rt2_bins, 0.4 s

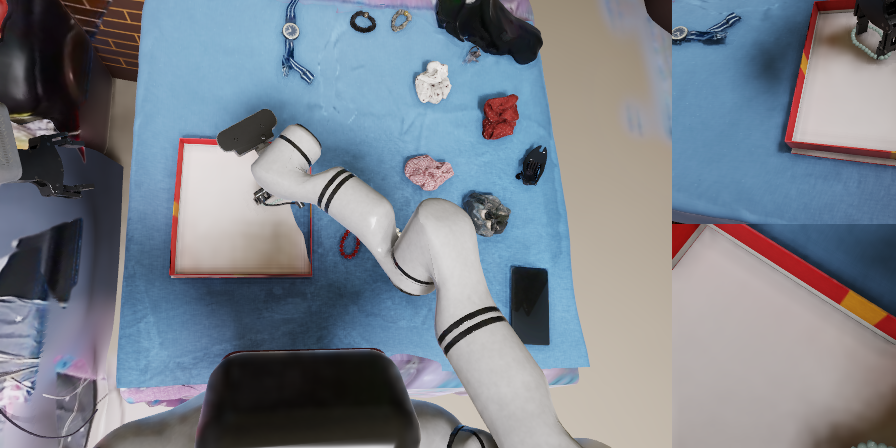R 395 20 20, 15 8 -99, 55 -84 2, 53. L 389 327 172, 31 -41 -86, -95 -19 -25, 63. Camera 149 5 861, 21 -12 -97, -2 -99 12

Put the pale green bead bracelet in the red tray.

0 128 128 128 128 127 128 201 128 128 128 128 128 128 0
